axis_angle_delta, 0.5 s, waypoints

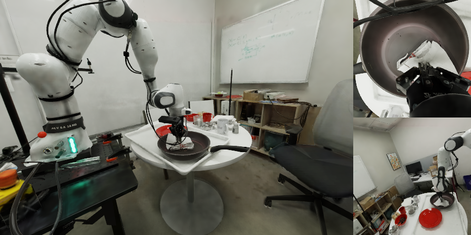R 509 -84 50, 1 -2 -100, -34 94 -2, 10. Camera 110 -711 415, 51 82 -28, 84 -54 -5

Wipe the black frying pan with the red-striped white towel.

position: -1.1 1.3 -0.4; rotation: 0.90 0.38 0.18 1.3; gripper: 0.0
